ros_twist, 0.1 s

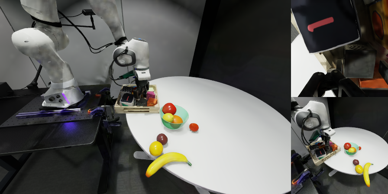R 448 -58 70, 1 0 -100, 63 77 0, 66. Camera 394 -641 478, 11 82 -56, 99 -13 0

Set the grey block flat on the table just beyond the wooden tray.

twist: {linear: {x: 0.000, y: 0.000, z: -0.040}, angular: {x: 0.00, y: -0.03, z: 0.00}}
gripper: {position: 0.066}
